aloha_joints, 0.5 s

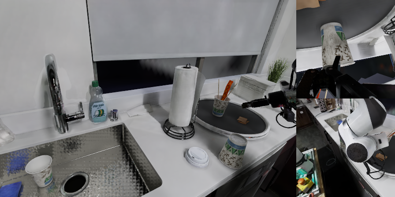R joints -17 13 -17 -130 88 121 -121, 568 -167 141, 68 53 -50, -47 84 26, 87. Camera 143 553 461, 83 -36 -42, -37 -93 5
[-0.293, 0.231, -0.295, -2.277, 1.533, 2.113, -2.105, 0.99]

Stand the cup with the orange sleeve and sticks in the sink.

[-0.267, 0.310, -0.285, -2.173, 1.569, 2.228, -2.244, 1.00]
